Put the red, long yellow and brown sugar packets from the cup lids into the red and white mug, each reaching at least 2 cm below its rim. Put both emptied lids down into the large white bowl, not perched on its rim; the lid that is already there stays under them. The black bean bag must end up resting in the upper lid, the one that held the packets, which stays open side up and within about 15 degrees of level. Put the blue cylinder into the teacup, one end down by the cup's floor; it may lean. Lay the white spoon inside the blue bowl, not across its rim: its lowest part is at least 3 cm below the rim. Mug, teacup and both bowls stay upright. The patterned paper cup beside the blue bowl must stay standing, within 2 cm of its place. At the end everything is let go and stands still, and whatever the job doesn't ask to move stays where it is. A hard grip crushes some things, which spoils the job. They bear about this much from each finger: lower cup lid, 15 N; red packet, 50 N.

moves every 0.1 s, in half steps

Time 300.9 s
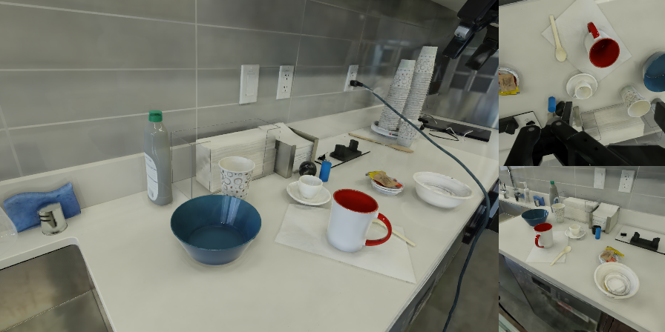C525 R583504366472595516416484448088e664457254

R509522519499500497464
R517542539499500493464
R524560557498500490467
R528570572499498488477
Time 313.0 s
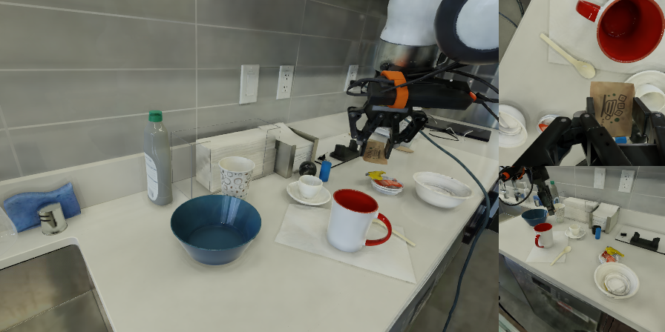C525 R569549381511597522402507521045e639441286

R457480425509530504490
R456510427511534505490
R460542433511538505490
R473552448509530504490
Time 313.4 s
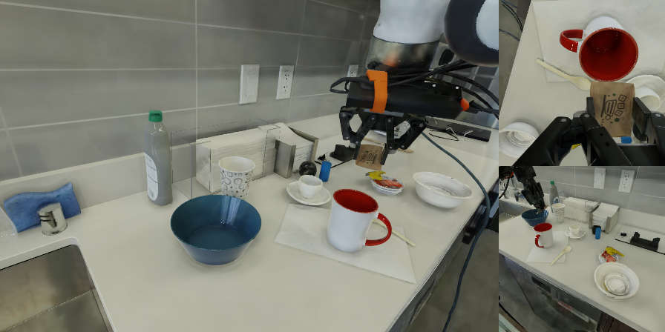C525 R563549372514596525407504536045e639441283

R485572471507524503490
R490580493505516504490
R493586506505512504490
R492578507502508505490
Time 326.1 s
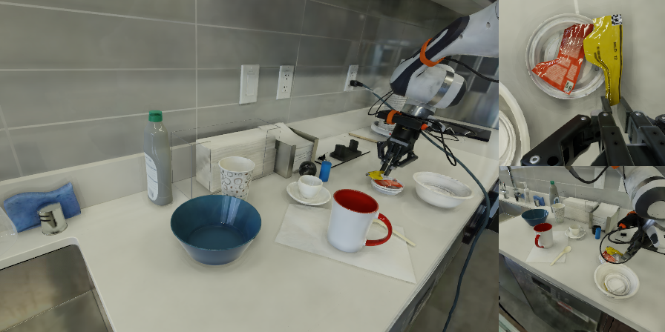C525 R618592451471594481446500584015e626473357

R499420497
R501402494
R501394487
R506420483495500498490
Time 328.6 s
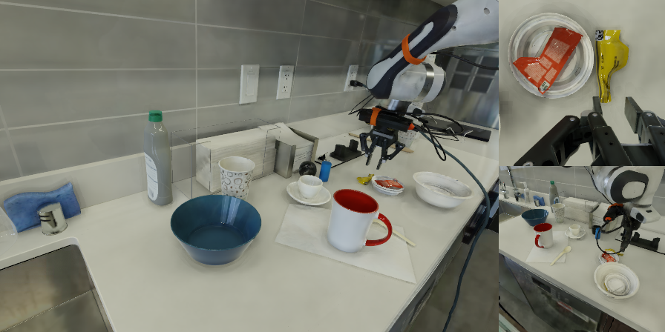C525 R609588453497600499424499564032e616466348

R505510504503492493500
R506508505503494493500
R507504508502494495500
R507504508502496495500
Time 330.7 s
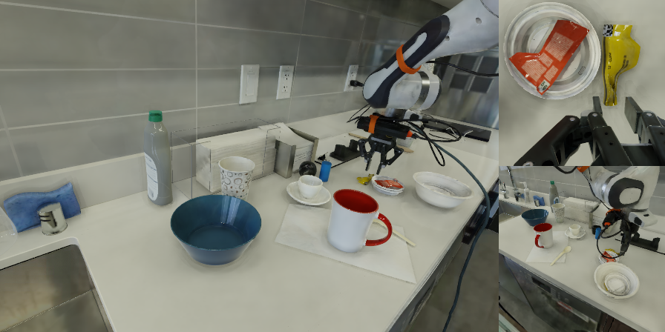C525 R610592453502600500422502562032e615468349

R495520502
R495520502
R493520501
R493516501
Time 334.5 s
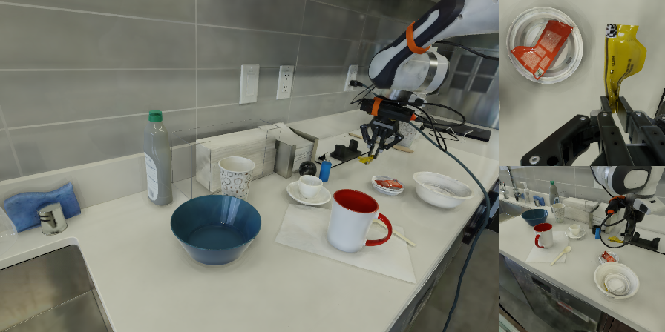C525 R608580456497600503422496563015e617464346

R514500478493500492490
R514500480494500493490
R510498483496502494490
R506498487
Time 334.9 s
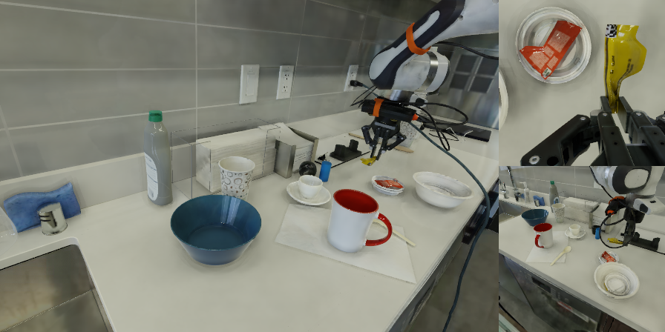C525 R610580455499600501422499562015e617463346

R502496490
R499496493
R500496496
R499496497
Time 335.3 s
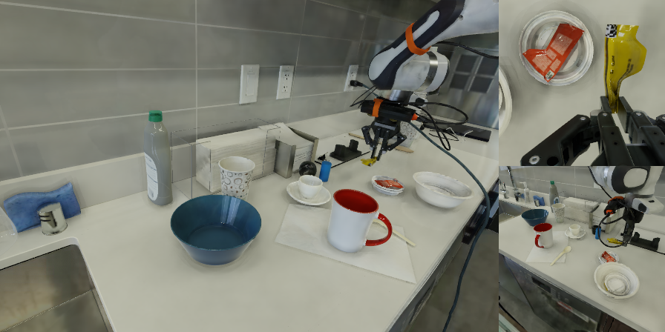C525 R610580454500600500422500563015e616463345

hold
hold
hold
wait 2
R488486479504502495490
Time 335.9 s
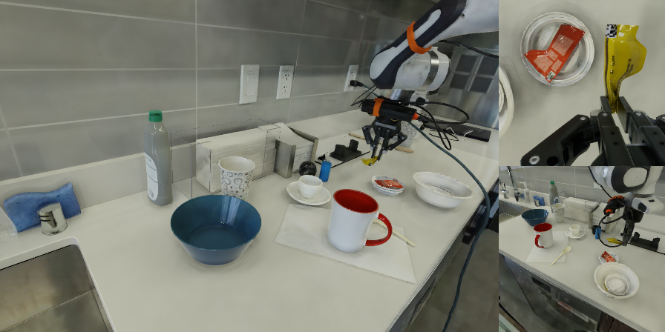C525 R610580453500600500423500563015e616462344

R476470456507506490490
R465456438510508487490
R451440416516512485490
R445430400519514482490
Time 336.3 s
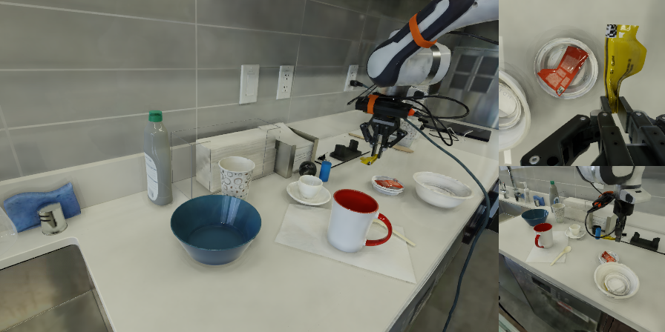C525 R605574445509600503426505567015e615457336

R449432400520512485490
R451436405519512487490
R459444415518510490490
R459440411518512489490
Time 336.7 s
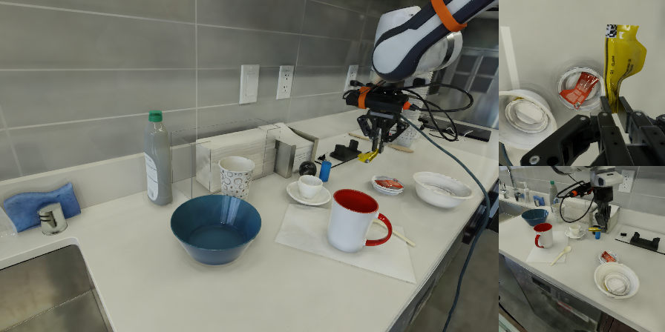C525 R597565431520598509431507572015e618448322

R455434402519512487490
R446426392519514482490
R441420383519516482490
R445424394518514484490
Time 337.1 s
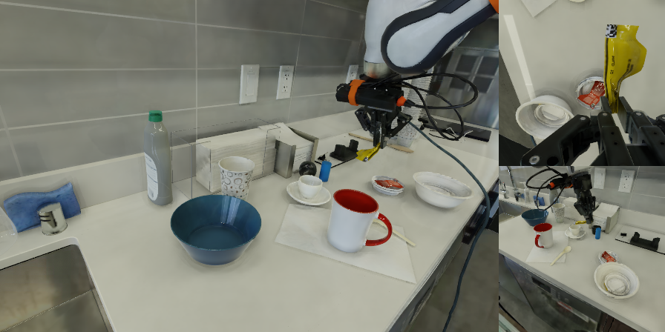C525 R589555415531594516437507577015e624443310

R453432406515512487490
R462440419512512488490
R465444427512512488490
R464446431513510486490
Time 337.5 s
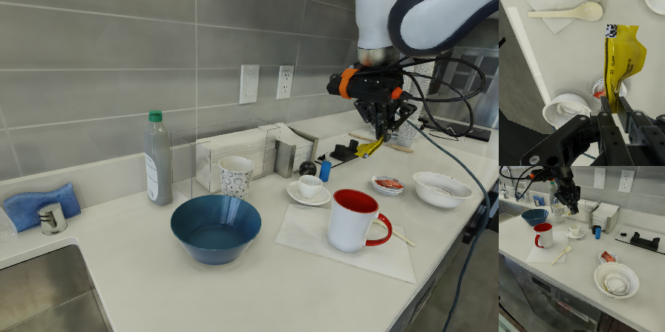C525 R584547403538590520442507581015e629442303

R460448429513510486490
R452440418514510484490
R446432407515512482490
R444432411515512482490
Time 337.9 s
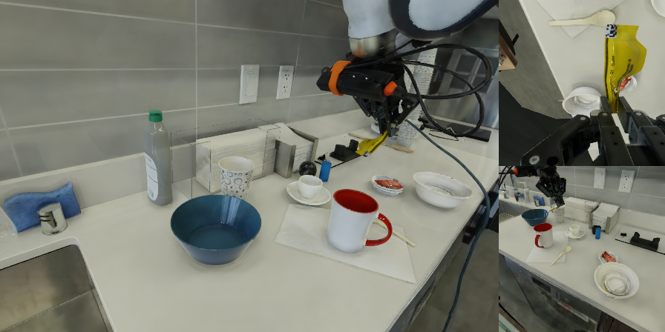C525 R578538388548584523448506585015e631441298

R444434420515512482490
R446440431514510484490
R449476439515514481490
R448508441516516479490
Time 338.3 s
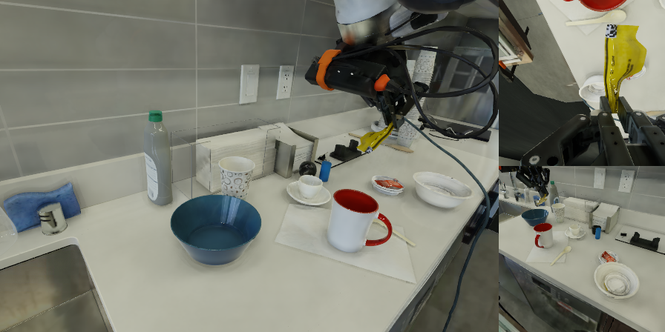C525 R572530375557577527454503589015e630441295

R453528454514514480490
R460558477509512480490
R466580498507510484490
R473594510505510485490
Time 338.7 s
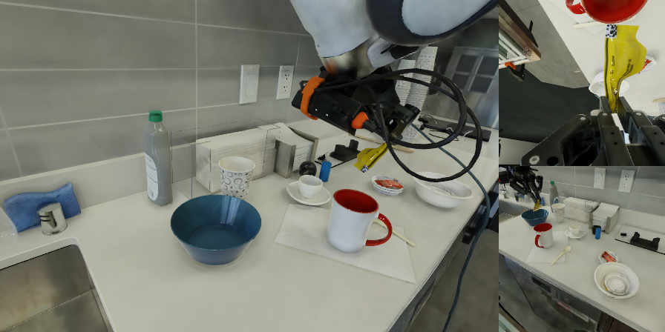C525 R570537370566570529460500592015e622442298

R474602513504508486490
R473608512502506490490
R469596510502504495490
R467594509
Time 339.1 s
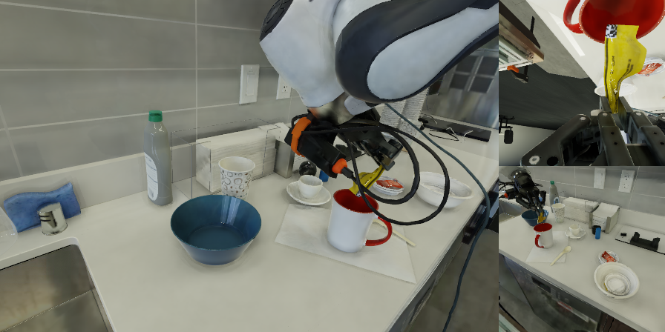C525 R571550370572564527465500594015e613444303

R467586509
R470578508498496505490
R473560507496496505490
R475554506496496505490
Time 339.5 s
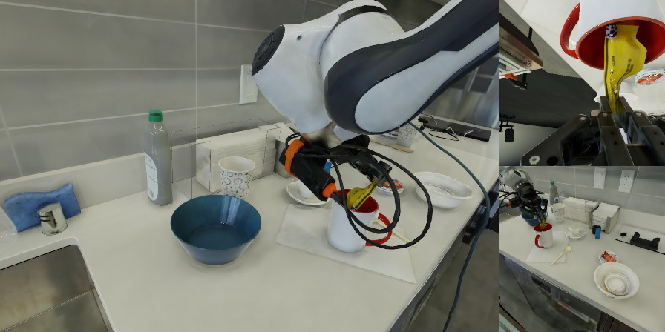C525 R570559370573563528465500594015e608446306

R477550507496498505490
R477550507498498505490
R477548507498498505490
R480548506496498505490
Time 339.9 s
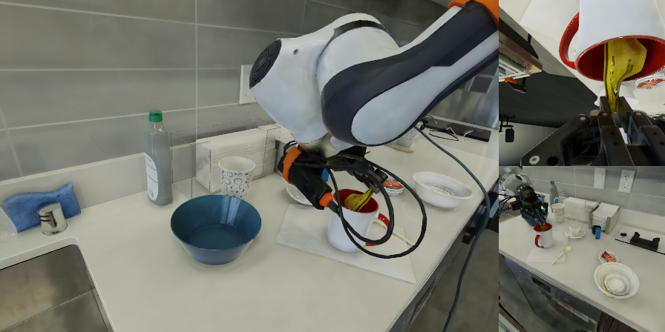C525 R570562370573563528465499594015e606447307

R480546506495498506490
R480544506495498506490
R481544507495498506490
R481538509495498506490
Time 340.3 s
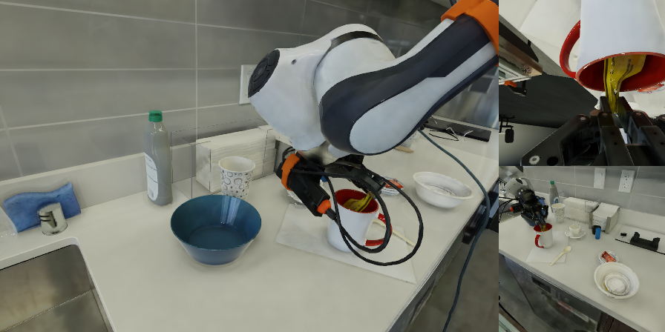C525 R569565370573563528465500594015e604448308

R482532510496498505490
R482528510498498505490
R481526509498498505490
R481524507495498506490
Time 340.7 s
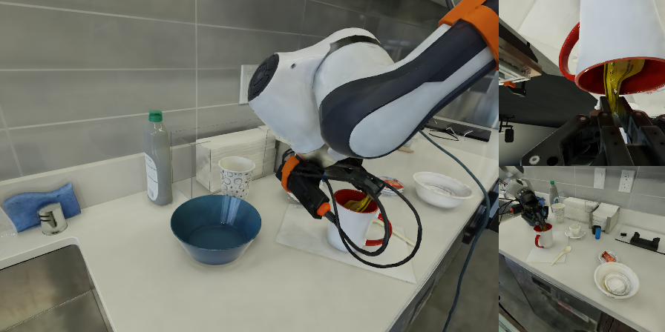C525 R569566370573563528464499593015e604448308

R481524507495498506490
R484522506496498505490
R489514504
R492508503
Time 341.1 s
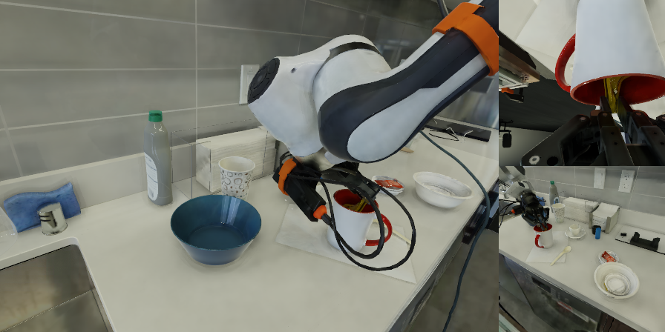C525 R568569371571565528464499593015e603449309

R493500501
R493496501
R494496499
R496496498
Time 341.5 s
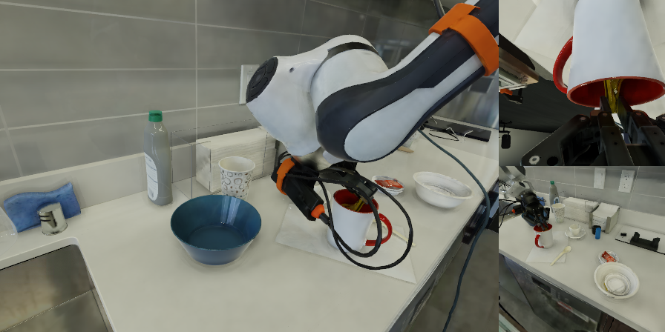C525 R567569371570565528463499593015e602449309

R502498496
R502500496
R503500497
R503500497
R503498497
R502498496
R502498496
R502498496
R502498496
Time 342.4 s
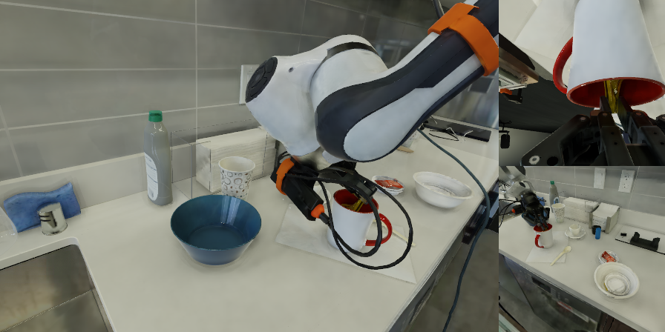C525 R567569371570565528463500593015e602449309

R503498497498502499514
R503498497500502500507
R503498499500500500507
hold
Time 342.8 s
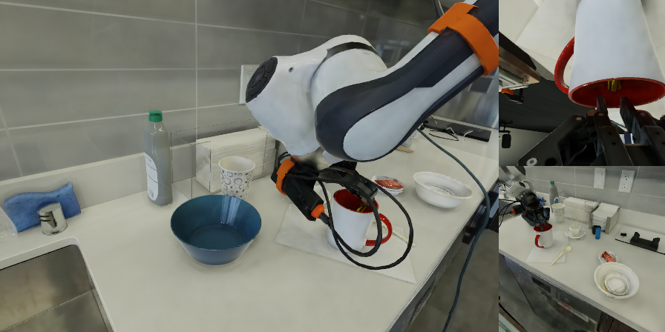C525 R567570371571565527464500593022e602449309

hold
hold
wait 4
R506458507
R509420513
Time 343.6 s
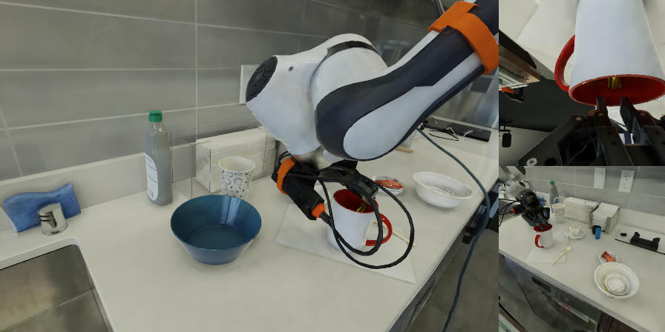C525 R567569371571565527464500593022e602449309

R525430536497500512500
R539456555495500524500
R550486563493500530500
R560516567491500533521
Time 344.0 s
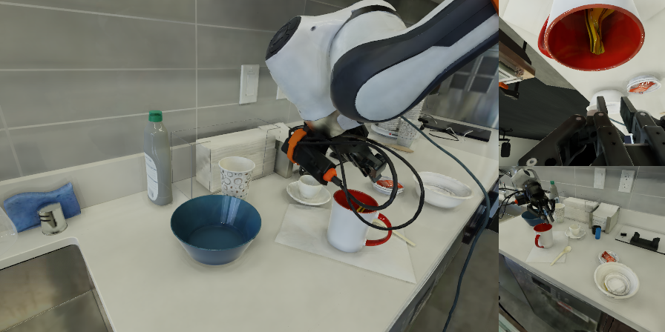C525 R571560378567569526464500593022e610446307

R560530567491498533521
R555536563493496534518
R552536564493496534508
R551534565493496534500
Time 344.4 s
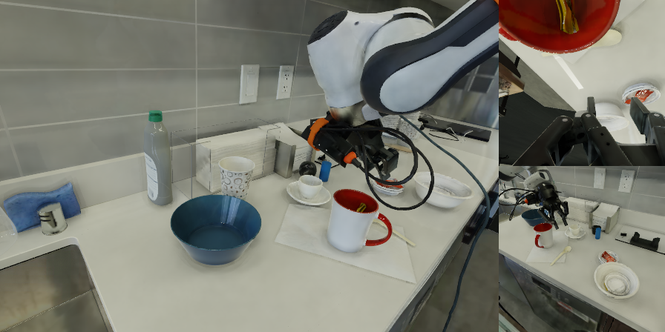C525 R581564390555581521465499594043e618444307

R550532563494496532500
R550532565495496535500
R548534564495498535500
R547532561493498534500
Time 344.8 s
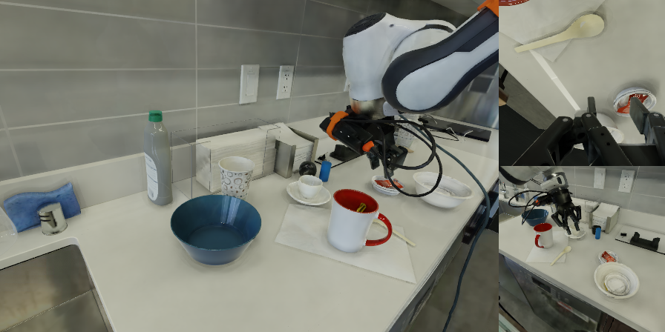C525 R589568402543588519465497594043e622443309

R547532561493498534500
R545532565493498534500
R544534566494498532500
R545538571494498532500
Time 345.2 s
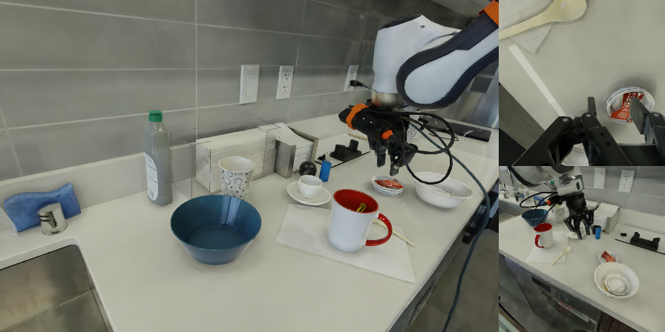C525 R596570410530594515466496594043e624443311

R545542575495498531500
R543542579497498530500
R544542586497498530500
R544540586496498529500
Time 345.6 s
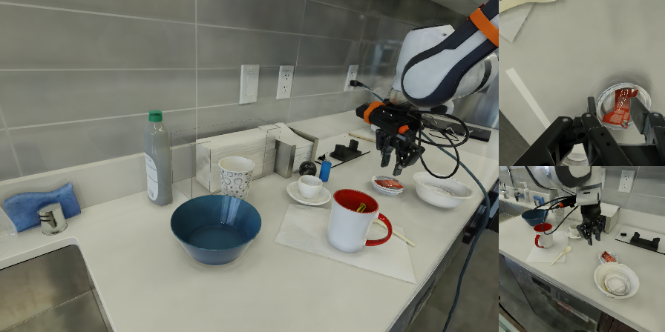C525 R603574418514598511466494594043e624445316

R540538582497498525500
R532532570499498517500
R521538556501498512500
R510540544501500507500
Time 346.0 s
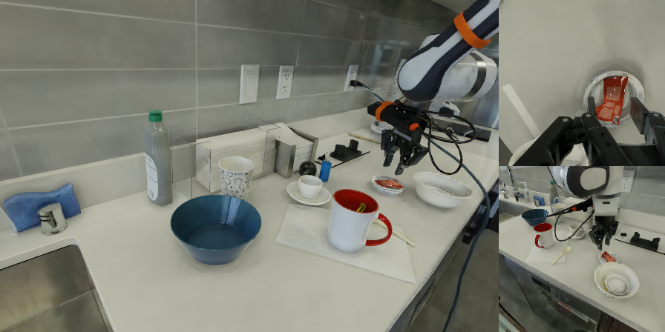C525 R610578427502600508467493594043e623448323

R506542536
R506540531
R506536529504500502500
R505532527
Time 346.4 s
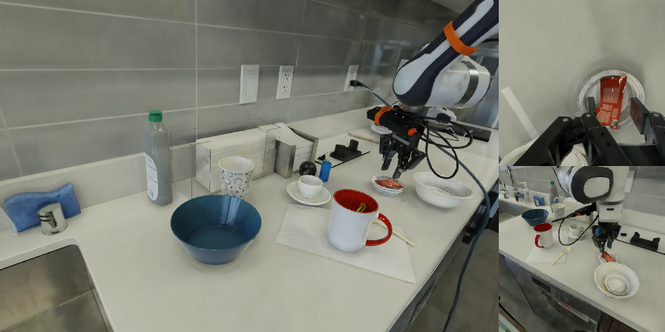C525 R611582429500600507467493594043e622450328

R507528527503500503500
R508528526
R508526526
R505522522
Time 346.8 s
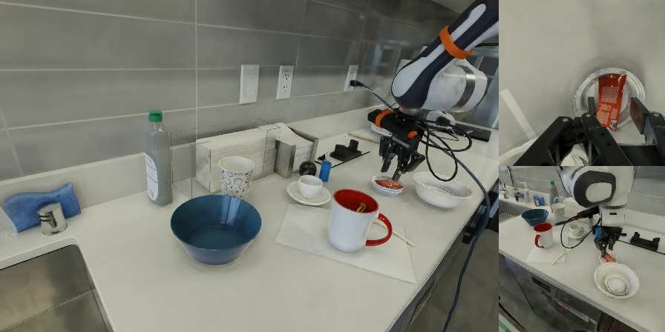C525 R612585431498600507466493594043e621451330

R502518519
R501514518
R500512515
R500510513
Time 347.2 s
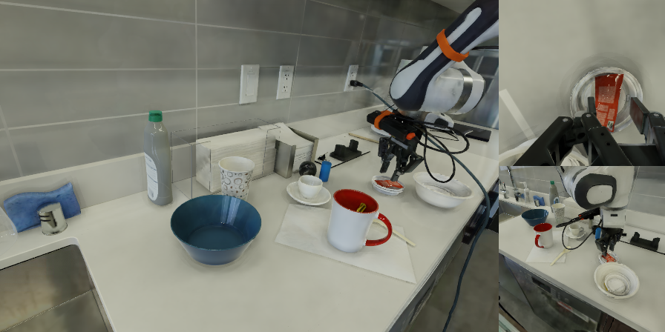C525 R612586432498600508466492594043e621452332

R500508509
R502504505
hold
hold
